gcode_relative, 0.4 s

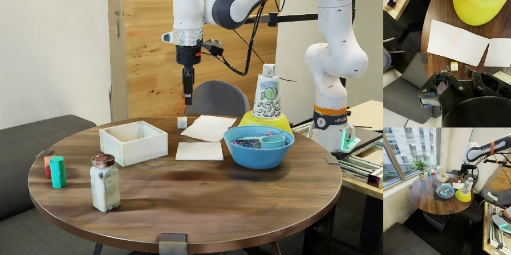R 569 -149 92, -2 -2 -100, 67 74 -3, 55. Camera 1388 808 431, -62 -71 -32, -75 66 0

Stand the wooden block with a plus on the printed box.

G91 G1 X3.9 Y-7.6 Z-8.7 A0.2 B-0.3 C0.7 S54.9
